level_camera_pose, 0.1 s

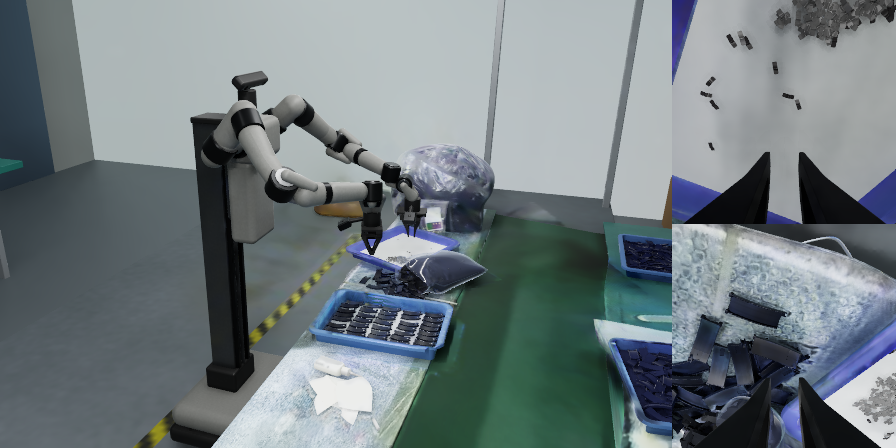R 116 740 1779, 1 100 -1, 6 1 100, 17. L 271 762 1985, 2 100 0, -97 1 22, 17. Camera 836, 0 34 94, 100 0 0
R529685695501600499506501600017 L568690746502600500403501522017

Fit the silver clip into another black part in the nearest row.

R534685711501600500504500600018 L571690749500600500400500509019
